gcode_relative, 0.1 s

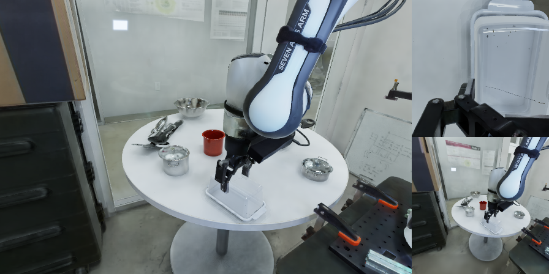R 391 204 62, 0 0 -100, -18 98 0, 79. Camera 34 548 449, 74 -50 -44, -55 -83 2

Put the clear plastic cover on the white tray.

G91 G1 X-0.1 Y-0.2 Z-0.6 A0.0 B0.0 C0.0 S39.8
